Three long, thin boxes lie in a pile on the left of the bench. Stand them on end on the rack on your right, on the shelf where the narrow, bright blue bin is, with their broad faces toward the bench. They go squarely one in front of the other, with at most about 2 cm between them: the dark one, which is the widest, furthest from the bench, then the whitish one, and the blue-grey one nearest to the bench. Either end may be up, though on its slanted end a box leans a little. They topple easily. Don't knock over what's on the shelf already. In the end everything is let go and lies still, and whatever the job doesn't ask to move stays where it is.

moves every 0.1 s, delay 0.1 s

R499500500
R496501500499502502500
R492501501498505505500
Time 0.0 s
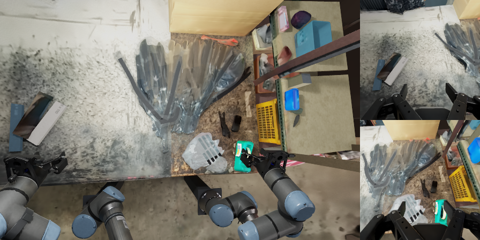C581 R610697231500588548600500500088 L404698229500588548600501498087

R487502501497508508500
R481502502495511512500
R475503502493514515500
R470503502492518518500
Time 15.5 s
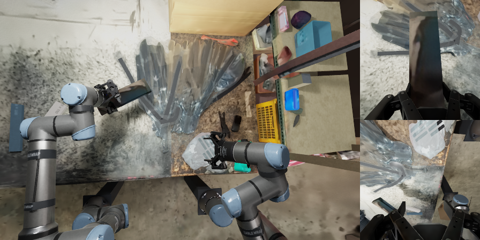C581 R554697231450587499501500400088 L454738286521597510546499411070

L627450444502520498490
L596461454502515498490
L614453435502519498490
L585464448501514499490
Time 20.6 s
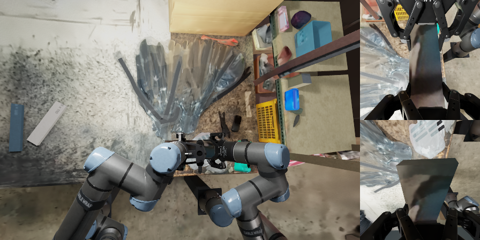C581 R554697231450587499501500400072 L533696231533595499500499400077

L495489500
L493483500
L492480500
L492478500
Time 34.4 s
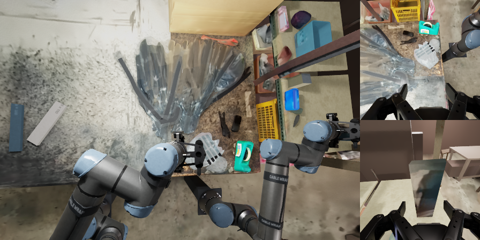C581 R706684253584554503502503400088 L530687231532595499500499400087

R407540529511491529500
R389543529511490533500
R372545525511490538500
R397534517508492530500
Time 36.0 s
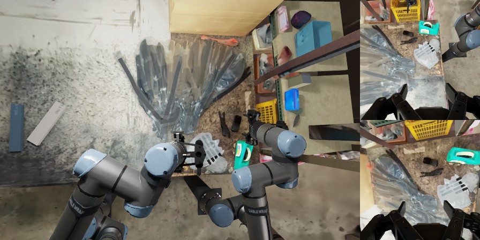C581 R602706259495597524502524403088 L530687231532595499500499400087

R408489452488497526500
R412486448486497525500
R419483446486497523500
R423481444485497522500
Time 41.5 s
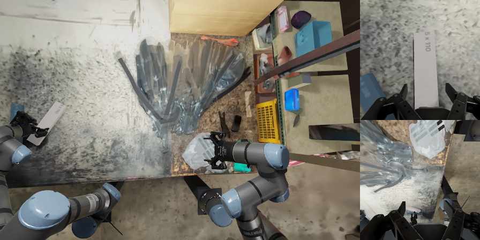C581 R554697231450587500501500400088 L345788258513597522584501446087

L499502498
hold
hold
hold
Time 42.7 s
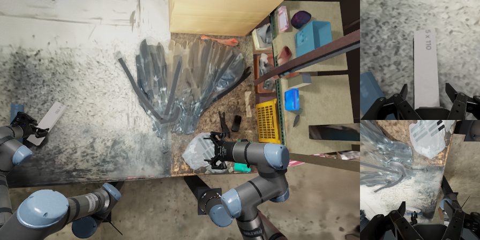C581 R554697231450587500501500400088 L344790258513597522585501447087

L503512503
L502511503
L502510503
L502510502
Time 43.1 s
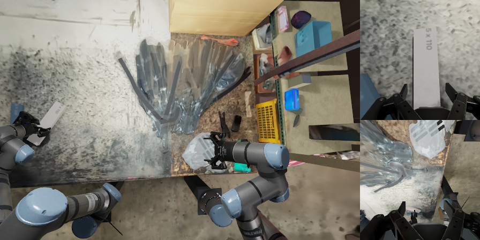C581 R554697231450587500501500400088 L345793259513597522585500447087

L501509502
L501508502
L501507502
L501506502
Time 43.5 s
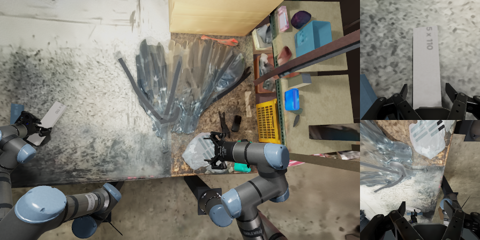C581 R554697231450587500501500400088 L345795259513597522585500447087

L501506501
L501505501
L501505501
L501505501
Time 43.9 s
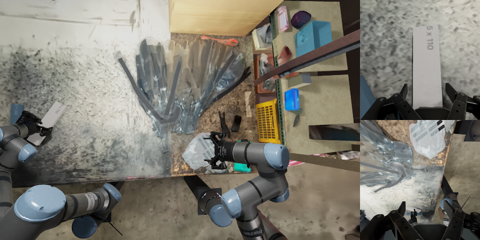C581 R554697231450587500501500400088 L345797260513597522585500447087

L501505501
L501504501
L501504501
L501504501
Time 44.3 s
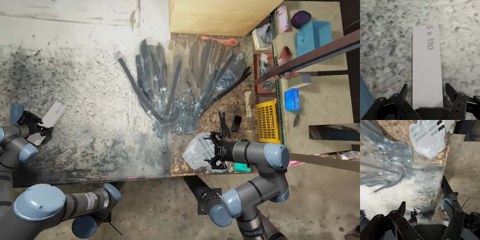C581 R554697231450587500501500400088 L345798260513597522585500447087

L501504501
L501504501
L501504501
L501504501
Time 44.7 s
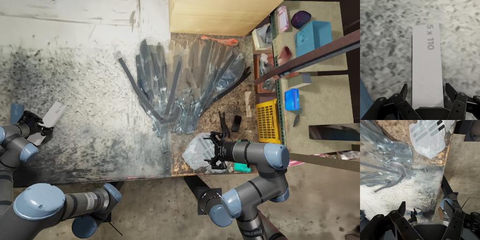C581 R554697231450587500501500400088 L346799260513597522585500447087

L500503500
hold
hold
hold
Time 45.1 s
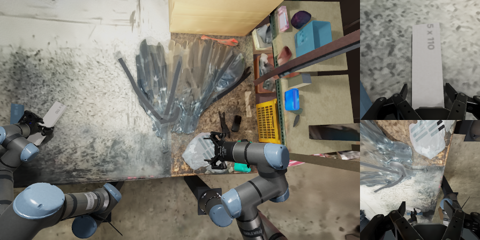C581 R554697231450587500501500400088 L346799260513597522585500447087

hold
L500500500500500500460
L500500500500500500460
L500500500500500500460
hold
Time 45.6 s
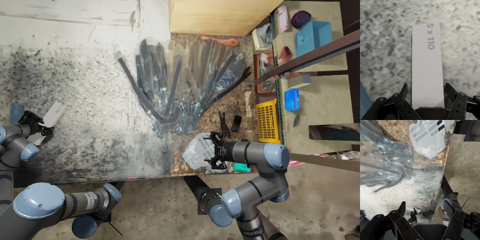C581 R554697231450587500501500400088 L346800260513597522585500447083

L500500500500500500460
L500500500500500500460
L501500500500500500460
L501500500500500500460
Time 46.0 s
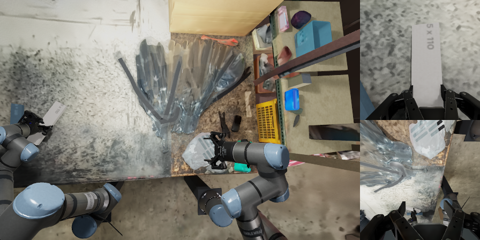C581 R554697231450587500501500400088 L346800260513597522585500447059

L501494500500500500460
L501488500
L501482500
L500477501
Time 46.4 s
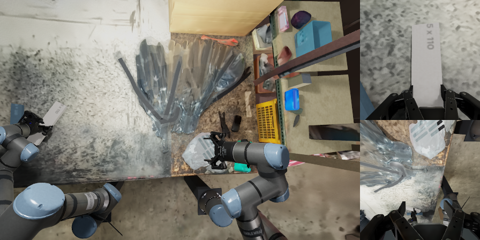C581 R554697231450587500501500400088 L346799260513597521585500447059

L499474501
L499473501
L499476501
L498482501
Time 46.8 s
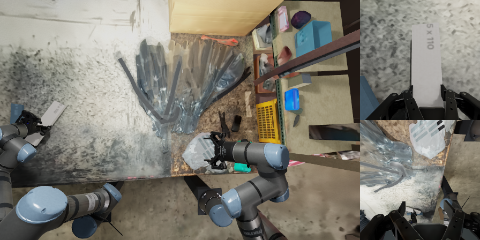C581 R554697231450587500501500400088 L346794260513597521585500447059

L498488501
L498493501
L499495501
L499496501
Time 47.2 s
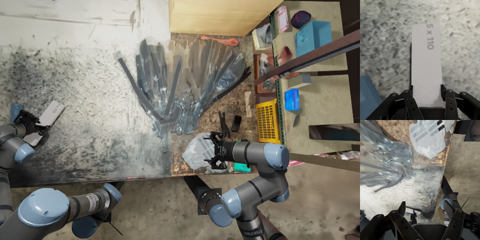C581 R554697231450587500501500400088 L346791260513597521585500447059

L499497501
L499498501
hold
hold
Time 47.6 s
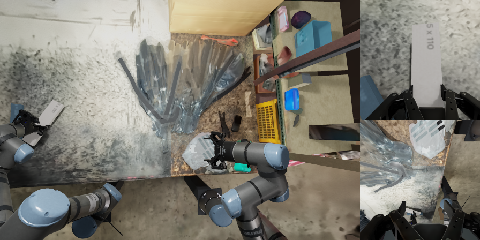C581 R554697231450587500501500400088 L346790260513597522585500447059

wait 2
L504499503
L514494512500503500490
L531486526500506500490
L554476542500510500490
L579465557500514500490
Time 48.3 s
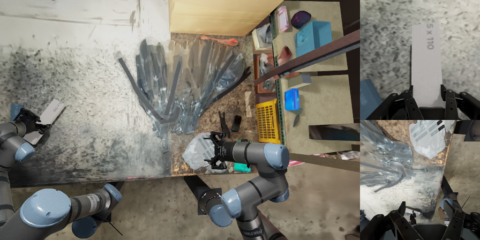C581 R554697231450587500501500400088 L349789263513597521584501446059

L606454567500517500490
L590462554500514500490
L611454556500517500490
L634446554500520500490
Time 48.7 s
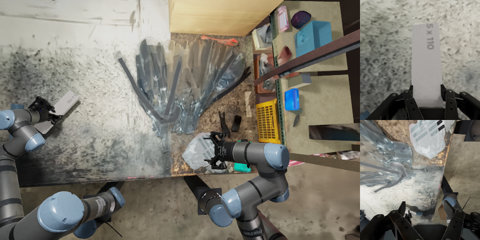C581 R554697231450587500501500400088 L370779276516597520577501436059

L612455542500516500490
L639445539500519500490
L605459526500514500490
L636448521500518500490
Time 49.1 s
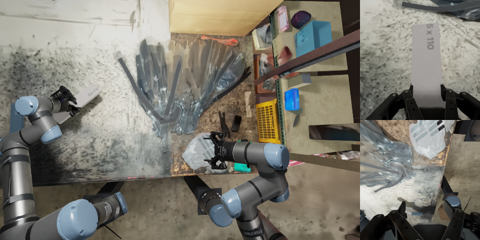C581 R554697231450587500501500400088 L400768287519597517566501425059

L605460513500514500490
L639447506500518499490
L607459501500514499490
L640446490500518499490
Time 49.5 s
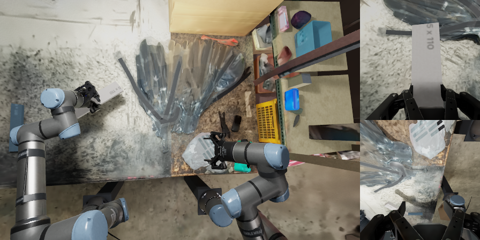C581 R554697231450587500501500400088 L429757290521597515556501417059

L609458489500514500490
L639446474500518500490
L607458476500514500490
L633446458500518500490
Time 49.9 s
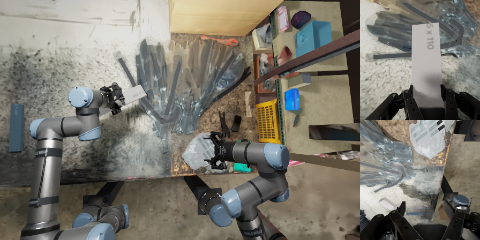C581 R554697231450587500501500400088 L459745287523597512544500410059

L601459465500513500490
L624448446499517499490
L594460456499513499490
L612451437499516499490
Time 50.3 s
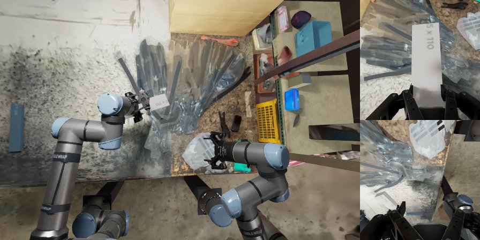C581 R554697231450587500501500400088 L486734276524597508532500405059

L584462449500512499490
L597454431500515500490
L601450418500516500490
L581459431500513500490
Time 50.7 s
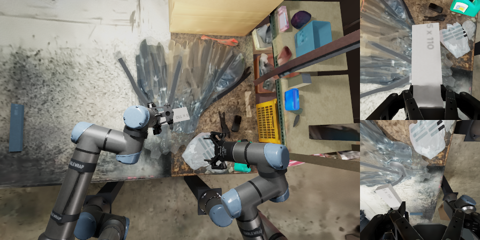C581 R554697231450587500501500400088 L510723262526596505521500402059

L579458424500514500490
L570461425500513499490
L562464429500512499490
L548471441500509499490
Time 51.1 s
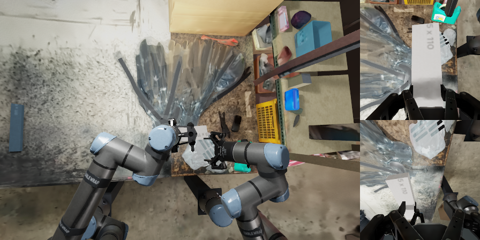C581 R554697231450587500501500400088 L529713243526596502509500400059

L531481459500506500490
L518489475500503500490
L509494487
L504497494
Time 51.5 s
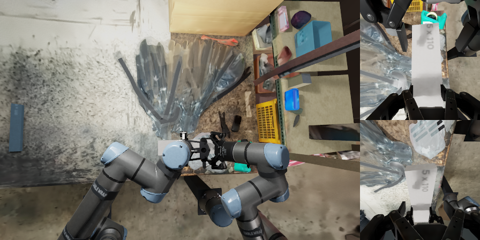C581 R554697231450587500501500400088 L538707232527596500503500400059

L502499497
hold
hold
hold
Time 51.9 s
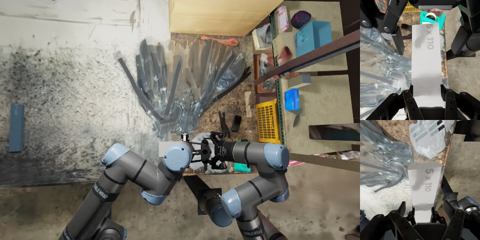C581 R554697231450587500501500400088 L538707230527596500503500400059

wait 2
L502495500
L504489500500501499490
L506485500
L509482501
L511481501
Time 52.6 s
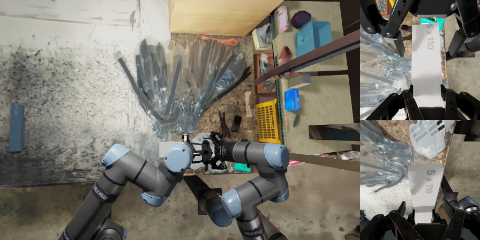C581 R554697231450587500501500400088 L539705230527596501502500400059

L512480501
L512480501
L512482501
L509487501
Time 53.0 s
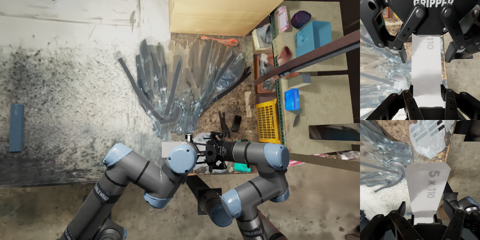C581 R554697231450587500501500400088 L541700230528596500502500400059

L506492501
L503496501
L502499501
hold
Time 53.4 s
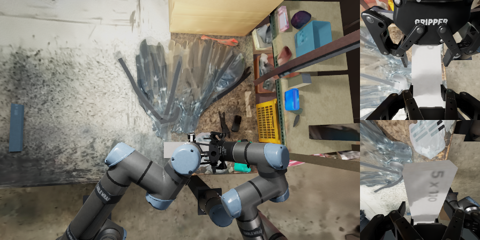C581 R554697231450587500501500400088 L543697230528596500502500400059

hold
hold
R500499500500500500460
R500499500500500500460
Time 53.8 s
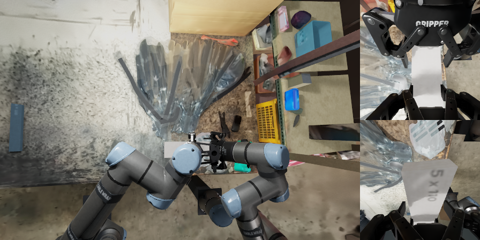C581 R554697231450587500501500400088 L544697230528596500502500400059

R500499500500500500460
hold
R500499500500500501460
R500500500500500501460
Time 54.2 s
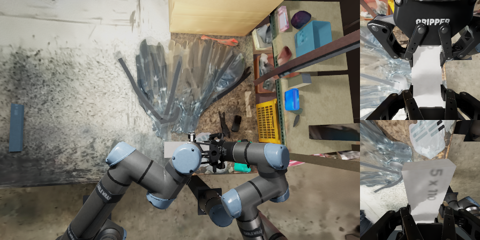C581 R554697231450587500501500400060 L543697230527596500502499400059

R500500500500500501460
R500500500500499500460
R500500500500499500460 L500499500501500500529
L500499500501500500529
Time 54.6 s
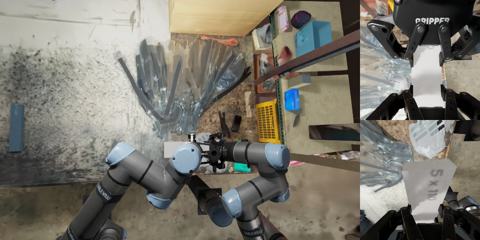C581 R554697231450587500501500400059 L543697230527596500502500400059

L500499500501500500529
L500499500501500500529
L498493500501500500528
L496488499500500500514
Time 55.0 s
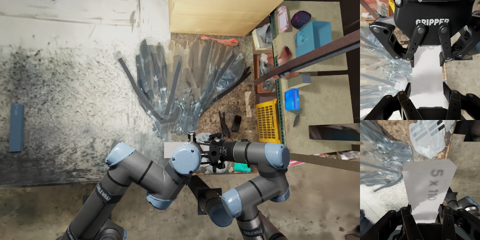C581 R554697231450587499502500400059 L543697231528596501502501400080

L495483498
L494479499
L493477499
L493478499
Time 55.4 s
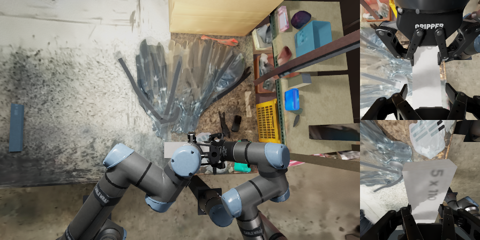C581 R554697231450587499502500400059 L542693230528596501502501400087

L495483499
L497489500
L498494500
L499497500
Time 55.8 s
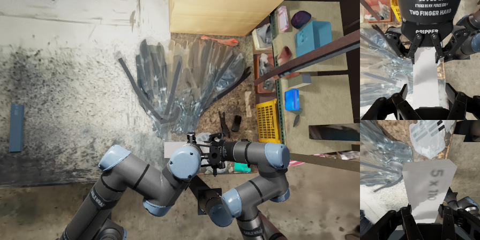C581 R554697231450587499502500400059 L541689230528596501502501400087

hold
hold
hold
hold
